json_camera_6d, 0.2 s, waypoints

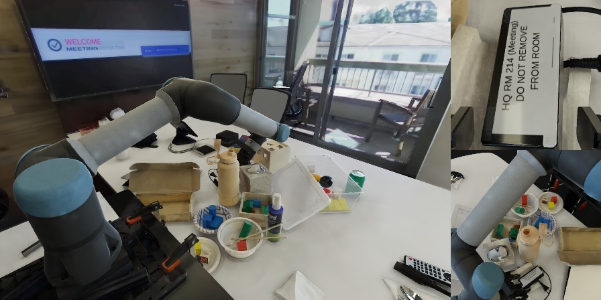R 34 118 1101, -58 81 2, -68 -50 54, 62. Camera 645, -2 -90 -44
{"arm": {"position": [0.034, 0.118, 1.101], "rotation": [-0.451, -0.300, -0.840, -0.679, -0.496, 0.541], "gripper": 0.062}}

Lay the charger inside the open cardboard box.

{"arm": {"position": [0.033, 0.117, 1.100], "rotation": [-0.452, -0.297, -0.841, -0.680, -0.495, 0.541], "gripper": 0.062}}
